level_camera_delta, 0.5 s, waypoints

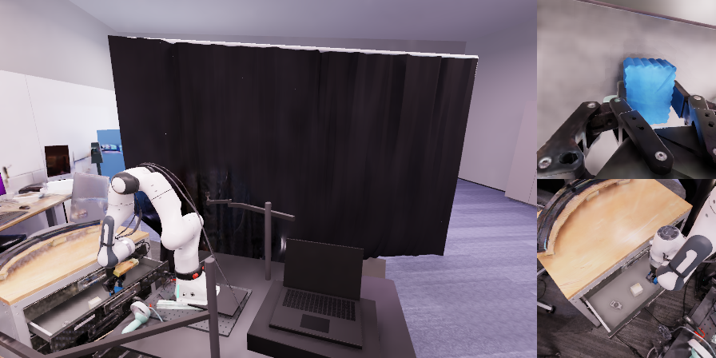R -830 935 1220, 0 100 -1, -24 -1 -97, 44. Camera 755, 0 24 97, 100 0 0

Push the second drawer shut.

R490506502501502499519
